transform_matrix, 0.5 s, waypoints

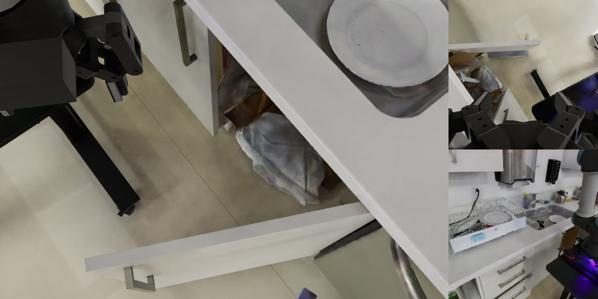R 399 -42 282, 3 -5 -100, -70 -71 2, 85. Camera 610 -92 662, -18 24 -95, 79 61 0
matrix: 0.713 -0.701 0.030 0.399 -0.699 -0.713 -0.053 -0.042 0.058 0.017 -0.998 0.282; gripper: 0.085

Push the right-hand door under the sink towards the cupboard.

matrix: 0.613 -0.784 0.099 0.532 -0.769 -0.620 -0.157 -0.094 0.184 0.020 -0.983 0.084
